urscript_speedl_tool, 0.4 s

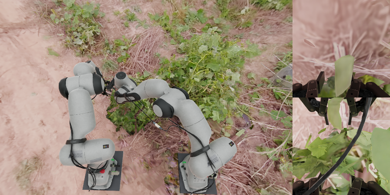R -208 1214 705, -16 98 10, 48 -1 88, 51. L -316 1252 764, 31 93 -18, 48 1 88, 50. Camera 1277, 2 87 50, 100 -2 0

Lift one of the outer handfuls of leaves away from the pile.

speedl(in_tool([0.017, 0.000, 0.004, -0.01, 0.05, 0.00]), a=5) # right
rq_move(111) # right
speedl(in_tool([-0.013, 0.001, 0.002, 0.00, 0.00, 0.00]), a=5) # left
rq_move(111) # left
